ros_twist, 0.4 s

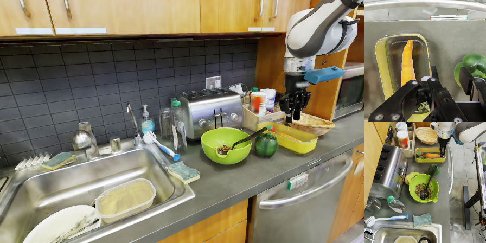R 394 -70 155, -2 -4 -100, 5 100 -4, 35. Camera -4 573 403, 85 -41 -34, -45 -89 -6

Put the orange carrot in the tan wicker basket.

twist: {linear: {x: 0.032, y: -0.094, z: -0.056}, angular: {x: 0.07, y: -0.02, z: 0.04}}
gripper: {position: 0.035}
